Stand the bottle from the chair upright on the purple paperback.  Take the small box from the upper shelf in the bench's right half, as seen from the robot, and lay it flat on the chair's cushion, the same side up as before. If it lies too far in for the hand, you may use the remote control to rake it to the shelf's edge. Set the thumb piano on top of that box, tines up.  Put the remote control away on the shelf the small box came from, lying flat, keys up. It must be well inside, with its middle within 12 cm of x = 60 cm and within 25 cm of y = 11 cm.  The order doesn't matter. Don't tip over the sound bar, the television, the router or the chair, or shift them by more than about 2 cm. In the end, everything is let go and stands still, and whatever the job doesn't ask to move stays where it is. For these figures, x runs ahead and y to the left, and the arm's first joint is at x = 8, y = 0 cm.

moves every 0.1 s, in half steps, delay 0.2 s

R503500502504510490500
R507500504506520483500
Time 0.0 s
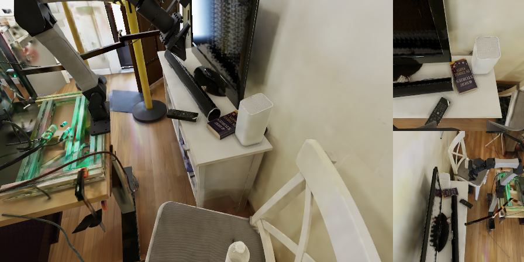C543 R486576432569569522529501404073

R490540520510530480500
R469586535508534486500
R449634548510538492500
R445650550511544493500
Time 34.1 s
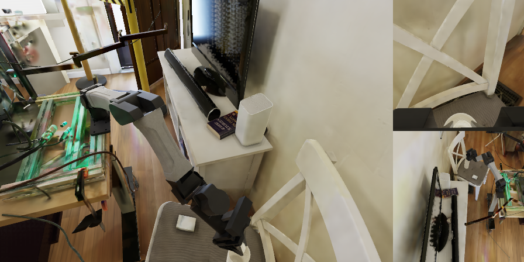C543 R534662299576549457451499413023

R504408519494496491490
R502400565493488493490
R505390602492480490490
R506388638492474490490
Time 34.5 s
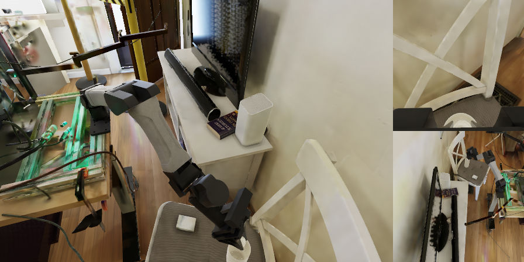C543 R533653301576549457451499413023

R514384651489470488490
R512388651489470488490
R506396648489472488490
R496410646491476492490
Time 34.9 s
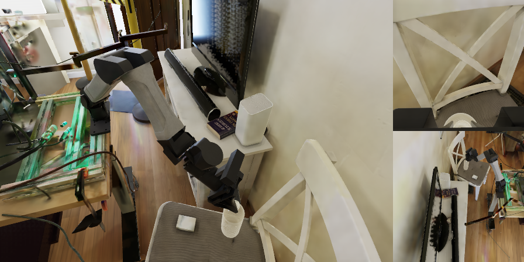C543 R531640324580550467462500408023

R491420646493478496490
R488424648495478497490
R487426650495480497490
R480434648496482500490
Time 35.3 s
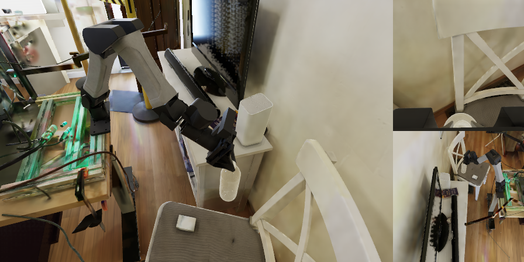C543 R530628351585548479477499403023

R477444646497484501490
R474456647500484504490
R471466647501486506490
R470472649502486508490
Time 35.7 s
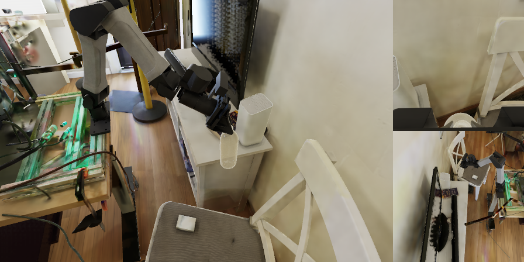C543 R529614378589544492493497400023

R470478649502486508490
R483476652500486507490
R493476651501488503490
R511500648500488500490
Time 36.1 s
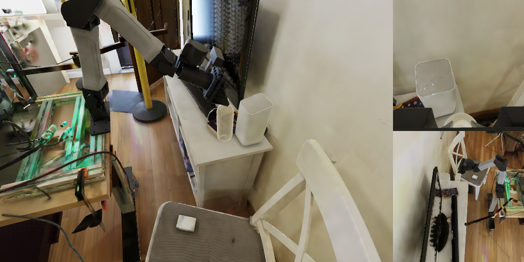C543 R527607406590544506508497400023

R532510645500488496490
R542532606500492493490
R540558572499498494490
R526562523498504499490
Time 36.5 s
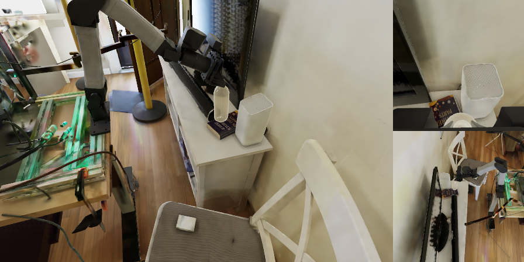C543 R527606434588544519523497403023

R521552497499508497490
R522526488501510494490
R518516490501508494490
R512518489499508497490
